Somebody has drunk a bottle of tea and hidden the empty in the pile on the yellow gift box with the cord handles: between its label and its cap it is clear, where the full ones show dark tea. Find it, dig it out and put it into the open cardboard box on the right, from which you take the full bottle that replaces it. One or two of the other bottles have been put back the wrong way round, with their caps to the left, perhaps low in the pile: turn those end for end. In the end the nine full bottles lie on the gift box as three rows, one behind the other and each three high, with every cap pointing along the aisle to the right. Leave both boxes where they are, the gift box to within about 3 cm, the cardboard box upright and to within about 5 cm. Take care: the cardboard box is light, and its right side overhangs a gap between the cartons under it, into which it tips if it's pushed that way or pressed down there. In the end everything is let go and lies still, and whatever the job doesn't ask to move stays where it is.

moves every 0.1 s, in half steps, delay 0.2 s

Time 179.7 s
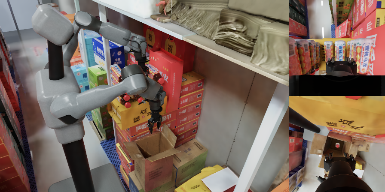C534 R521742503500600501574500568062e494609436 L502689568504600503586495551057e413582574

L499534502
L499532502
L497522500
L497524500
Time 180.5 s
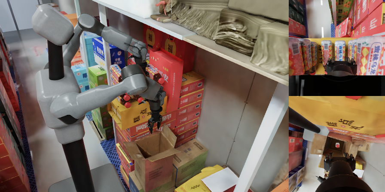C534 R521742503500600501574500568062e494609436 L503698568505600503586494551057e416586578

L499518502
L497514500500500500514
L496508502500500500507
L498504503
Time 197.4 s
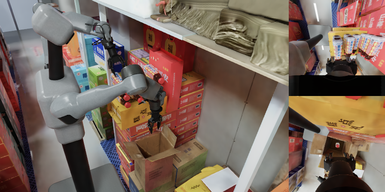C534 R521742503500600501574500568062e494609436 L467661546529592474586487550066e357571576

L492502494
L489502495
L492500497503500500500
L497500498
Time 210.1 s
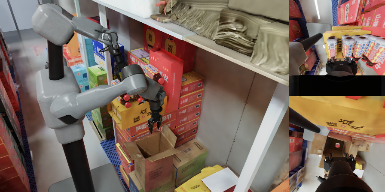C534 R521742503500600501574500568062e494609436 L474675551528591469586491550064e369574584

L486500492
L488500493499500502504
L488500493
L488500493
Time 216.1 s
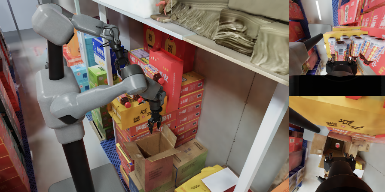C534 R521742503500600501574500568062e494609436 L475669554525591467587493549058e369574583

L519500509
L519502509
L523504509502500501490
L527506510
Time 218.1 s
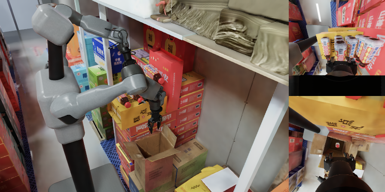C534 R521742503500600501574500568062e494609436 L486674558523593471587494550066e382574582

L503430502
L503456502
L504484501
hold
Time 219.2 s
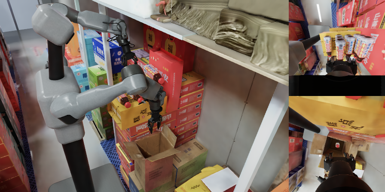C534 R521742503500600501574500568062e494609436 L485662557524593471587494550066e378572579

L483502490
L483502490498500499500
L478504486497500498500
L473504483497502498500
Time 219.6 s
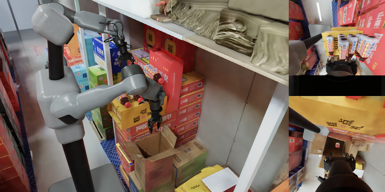C534 R521742503500600501574500568062e494609436 L481662555525592469586493550066e373572580

L472506484497502498500
L472506484
L473506483497500498500
L475504484
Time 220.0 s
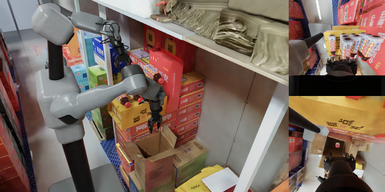C534 R521742503500600501574500568062e494609436 L477662552526591467587493550066e369572581

L479514487496500499500
L483522490
L483528490
L484528488
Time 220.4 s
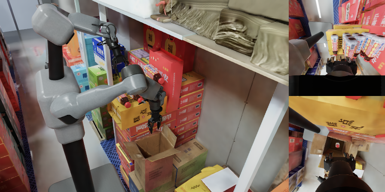C534 R521742503500600501574500568062e494609436 L472664549527590465586493550066e364573582

L485526489
L484526491498502499500
L484524491
L488526493
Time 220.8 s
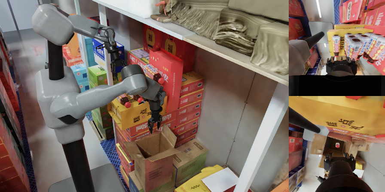C534 R521742503500600501574500568062e494609436 L469669547527590465586493550066e363574583

L494528495
L492530497
L492530497
L492528497
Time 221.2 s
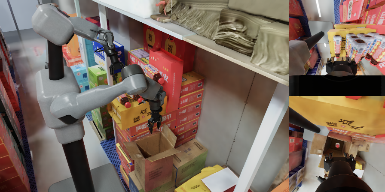C534 R521742503500600501574500568062e494609436 L468674546528589464587493550066e363575585

L494526498
L495522496
L495520496
L495518496
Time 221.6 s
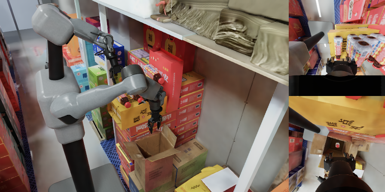C534 R521742503500600501574500568062e494609436 L467679546528589464587493550066e364576586

L494516498
L496516499
L497514498
L497514498
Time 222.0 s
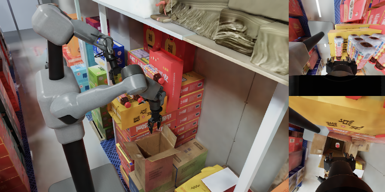C534 R521742503500600501574500568062e494609436 L466682546527589464587493550066e365577587

L497512498
L497512498
L497510498
L496510499
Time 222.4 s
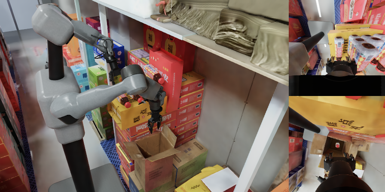C534 R521742503500600501574500568062e494609436 L466685546527589464587493550066e366577587

L496510499
L497510498
L497512498
L498512499
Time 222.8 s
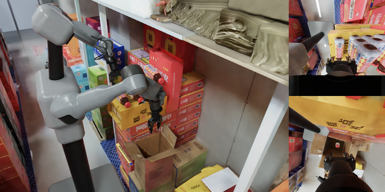C534 R521742503500600501574500568062e494609436 L466686545527589464587493550066e366578588

L497510498
L497510498
L497508498
L498504499
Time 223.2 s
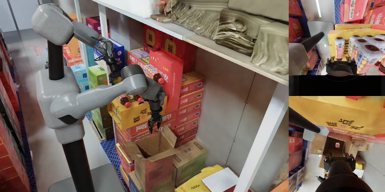C534 R521742503500600501574500568062e494609436 L465688545527589464587493550066e367578588

hold
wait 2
L500514500
L500526500
L497532500
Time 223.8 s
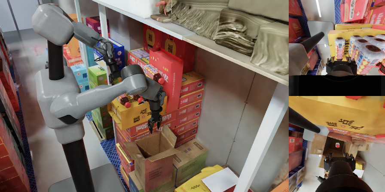C534 R521742503500600501574500568062e494609436 L466689545528589464587493549066e368578589

L497530500
L498520499
L498520499
L500526500
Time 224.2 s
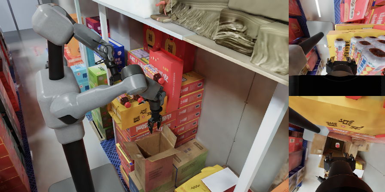C534 R521742503500600501574500568062e494609436 L466695545528589464587493549066e371579590

L496532499
L497520498
L497516498
L500516500
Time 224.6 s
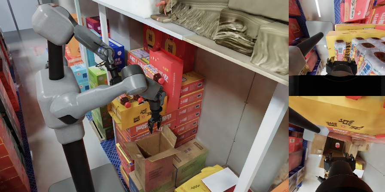C534 R521742503500600501574500568062e494609436 L466699546528589464587493549066e374581592

L498512499500500500472
L498504499498500499472
L500500500498500499481
L500500500500500500482
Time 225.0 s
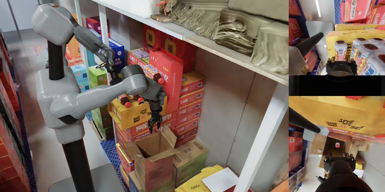C534 R521742503500600501574500568062e494609436 L466702545528589464587493549057e375581592

L498500499500500500482
L500474500
L500450500
L515416503
L526396512
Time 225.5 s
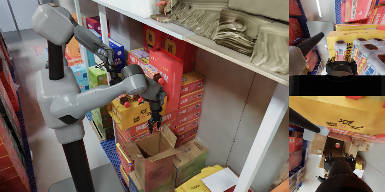C534 R521742503500600501574500568062e494609436 L465701546527589464587494549057e374581592

L537384517
L537384517
L537386517
L536386519
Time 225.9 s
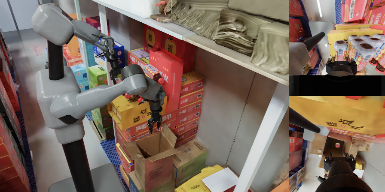C534 R521742503500600501574500568062e494609436 L466683547526589463587495549057e367577588

L533398516
L529410514
L518448506
L513476502
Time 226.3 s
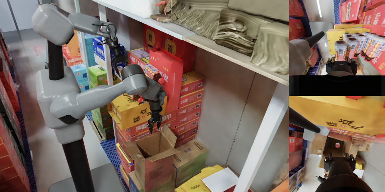C534 R521742503500600501574500568062e494609436 L471663550526589464587495549057e364574583

L506492499
L504492498
L504490498
L506490499
L504492501
L502496501
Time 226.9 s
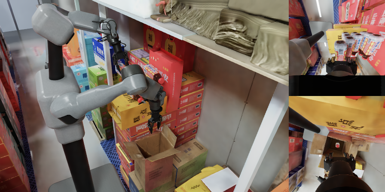C534 R521742503500600501574500568062e494609436 L473658550527589464587494549057e364573581

hold
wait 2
L511498505504500498490
L521498513505500496490
L527500517506500495490
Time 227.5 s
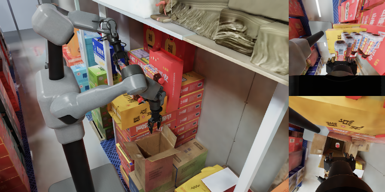C534 R521742503500600501574500568062e494609436 L474657550528589464587493550057e363573581

L527502517506498495490
L519502511505498496490
L518502513505500496490
L523502516508500496490
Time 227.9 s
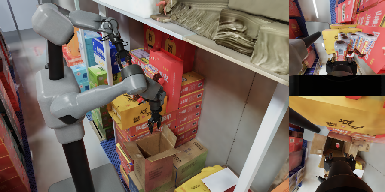C534 R521742503500600501574500568062e494609436 L479656553531589468586488550057e366572580

L527502517508500496490
L528502516506500495490
L527502517506498495490
L526502519506498495490
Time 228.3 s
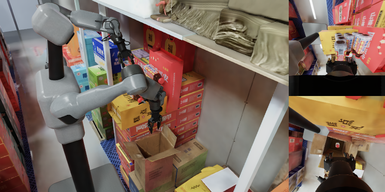C534 R521742503500600501574500568062e494609436 L483656556534590471585483549057e368572580

L527502517508500496490
L518502513505500496490
L519504511
L521508515503500500490
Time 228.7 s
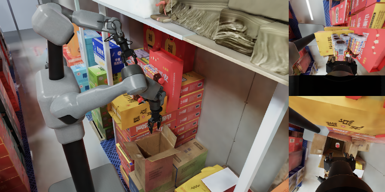C534 R521742503500600501574500568062e494609436 L488656559537590475584479549057e371572579

L526510519
L527510517503500502490
L527510517
L525510516
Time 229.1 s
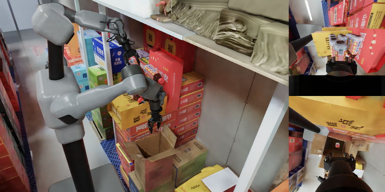C534 R521742503500600501574500568062e494609436 L492658561537590476584478549057e375572580

L524510518503500500490
L516508512
L513512509499500504490
L517518510496500509490
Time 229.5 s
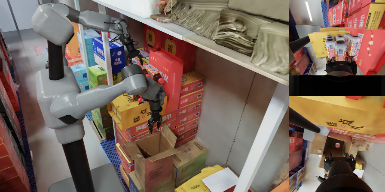C534 R521742503500600501574500568062e494609436 L496659564536590477585478549057e380573580

L521522513495500511490
L521520513496498509490
L517518510497498508490
L513522509497500508490
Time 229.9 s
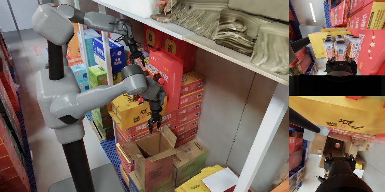C534 R521742503500600501574500568062e494609436 L500663566531592475586485549057e388575581

L511526508497500508490
L510530507495500506490
L508528506495500506490
L505530504
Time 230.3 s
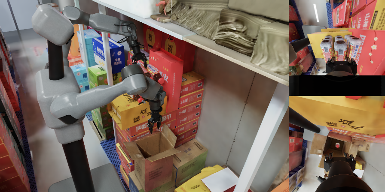C534 R521742503500600501574500568062e494609436 L502667568526592472586491550057e394577581

L503530502
L500528500
L496524499
L497520500
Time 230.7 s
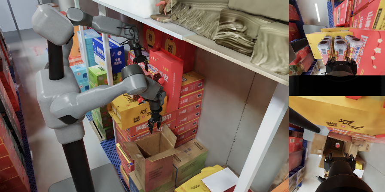C534 R521742503500600501574500568062e494609436 L504672568524592471586493550057e398579583

L497514500502500501514
L497510500502500501510
L496506502500500500507e497506510
L494508501e499506509
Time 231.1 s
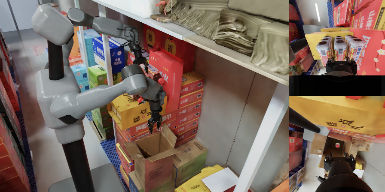C534 R521742503500600501574500568062e494609436 L504675568524592471586493550062e398580583

L493512500
L493514500
L494482501
L494450501
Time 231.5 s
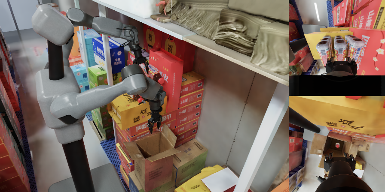C534 R521742503500600501574500568062e494609436 L504674568525592471586492550066e397580584

L497424498508500489500
L492420494514500478500
L481432486516500472500
L475448487517500470500
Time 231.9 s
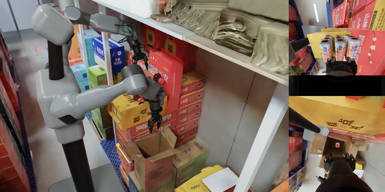C534 R521742503500600501574500568062e494609436 L503664568529592474586487550066e392577581

L473462483516502475500
L476468485514502478500
L484484491507502490500
L491498496
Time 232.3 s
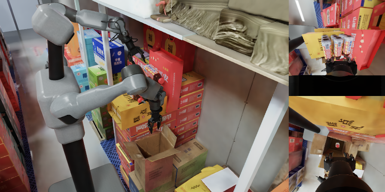C534 R521742503500600501574500568062e494609436 L500653566548587485580464547066e376572579

hold
hold
hold
hold
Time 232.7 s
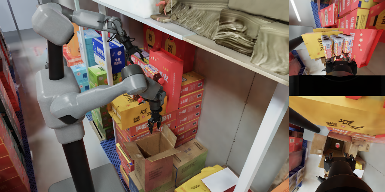C534 R521742503500600501574500568062e494609436 L498652565550586486580461546066e372571579

hold
hold
hold
hold
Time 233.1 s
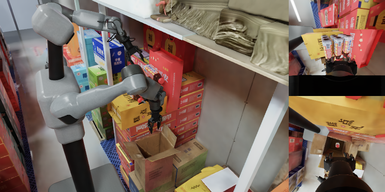C534 R521742503500600501574500568062e494609436 L498652565550586486580461546066e372571579

hold
hold
hold
hold
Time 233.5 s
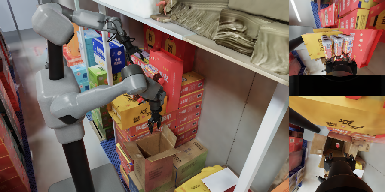C534 R521742503500600501574500568062e494609436 L498652565550586486580461546066e372571579

hold
hold
hold
hold
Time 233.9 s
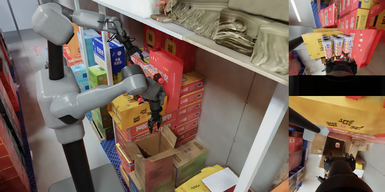C534 R521742503500600501574500568062e494609436 L498652565550586486580461546066e372571579

done
